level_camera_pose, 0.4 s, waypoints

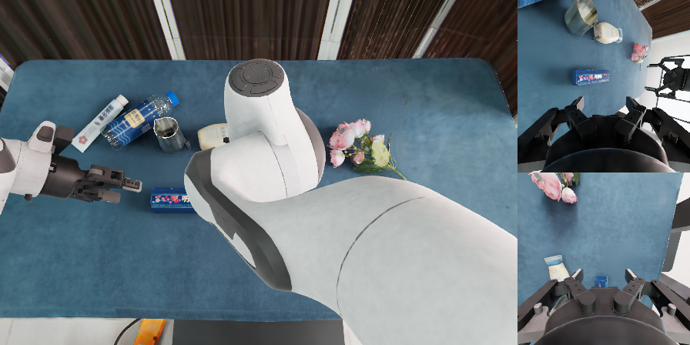R -2 688 285, 0 100 0, 2 0 -100, 85. L -266 694 258, 72 70 2, 70 -72 0, 85. Camera 864, 0 92 40, 100 0 0
R500672321500600500502500400085 L434673314572570502570428500085

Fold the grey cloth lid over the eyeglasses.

L433671311571570502570429502085
